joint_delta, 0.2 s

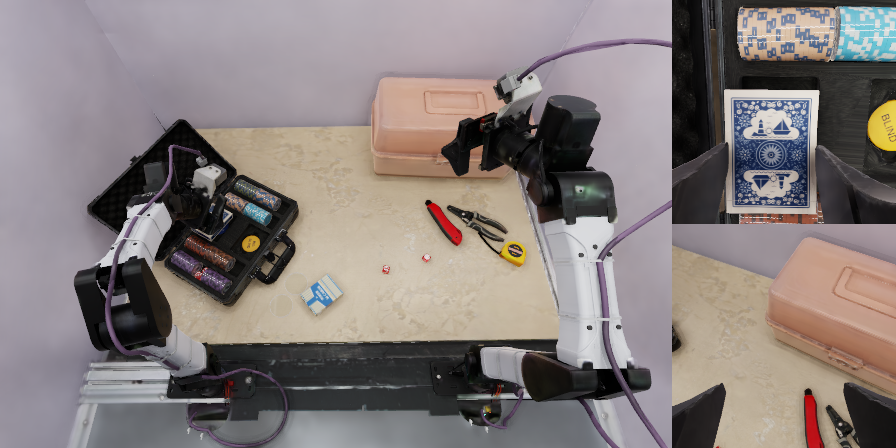R joints 0 77 98 -44 -23 -9, 374 -240 394, 85 39 -37, 42 -91 0, 90. L joints 12 95 68 -33 21 37, 388 340 95, 52 -27 -81, -51 -86 -4, 63. Camera -83 7 925, 47 0 -88, -1 -100 -1

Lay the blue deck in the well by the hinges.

L498515488516508499459
